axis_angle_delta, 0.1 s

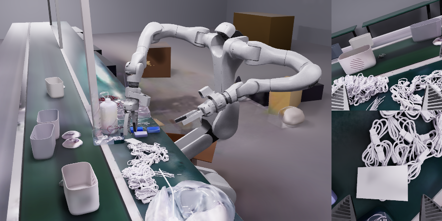R 552 15 75, 15 17 -97, 64 73 23, 105. L 367 265 200, 93 1 -36, -10 -95 -30, 119. Camera 959 1686 819, -32 -88 -34, -94 34 0

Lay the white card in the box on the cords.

right position: -0.1 0.0 -0.1; rotation: 0.48 -0.08 -0.87 0.1; gripper: 10.5
